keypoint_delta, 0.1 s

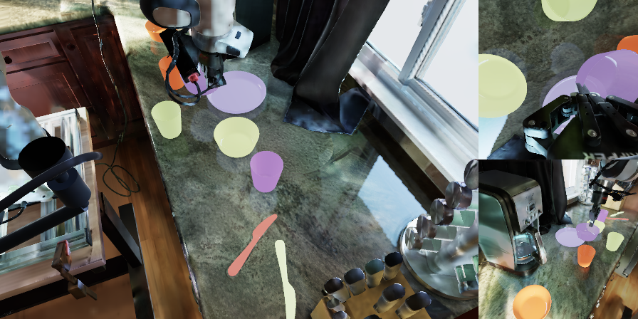R -83 567 680, -11 97 22, -45 -25 86, 2. Camera 679, -1 80 60, 100 1 0

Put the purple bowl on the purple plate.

R541506512498498506505500500
